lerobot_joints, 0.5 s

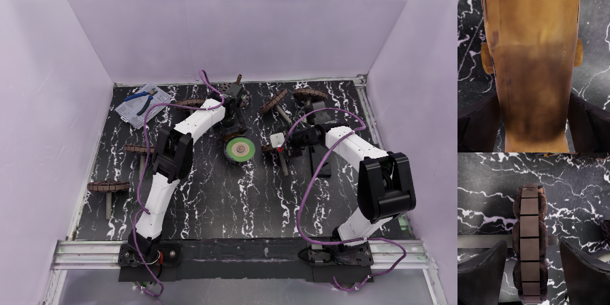R joints 12 94 61 -30 -40 -91, 357 -142 99, 20 70 -68, 86 21 47, 57. L joints -31 139 123 -58 -10 -49, 442 36 34, 31 -1 -95, 31 -94 11, 65. Camera -175 19 951, 51 3 -86, 0 -100 -3
{"right_j1.pos": 12.3, "right_j2.pos": 94.0, "right_j3.pos": 61.5, "right_j4.pos": -29.7, "right_j5.pos": -40.3, "right_j6.pos": -90.6, "right_grip.pos": 66, "left_j1.pos": -31.2, "left_j2.pos": 139.4, "left_j3.pos": 122.6, "left_j4.pos": -57.6, "left_j5.pos": -9.8, "left_j6.pos": -49.1, "left_grip.pos": 75}

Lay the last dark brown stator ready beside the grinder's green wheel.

{"right_j1.pos": 12.8, "right_j2.pos": 93.9, "right_j3.pos": 61.4, "right_j4.pos": -30.0, "right_j5.pos": -40.5, "right_j6.pos": -91.1, "right_grip.pos": 46, "left_j1.pos": -31.1, "left_j2.pos": 139.9, "left_j3.pos": 122.6, "left_j4.pos": -56.8, "left_j5.pos": -9.4, "left_j6.pos": -49.4, "left_grip.pos": 27}
